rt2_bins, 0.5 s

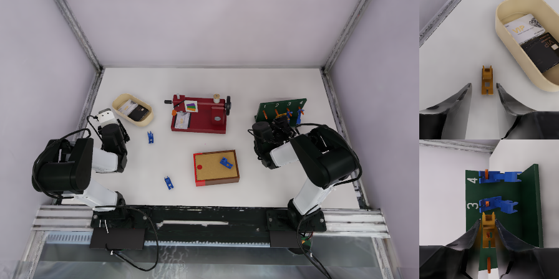R 361 -297 101, 66 -73 -16, -26 -2 -97, 14. L 334 386 54, 82 44 -35, 47 -88 -1, 31. Camera -147 -22 874, 48 2 -88, 2 -100 -1

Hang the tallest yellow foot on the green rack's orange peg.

0 128 128 128 128 128 128 255 128 128 128 128 128 128 158
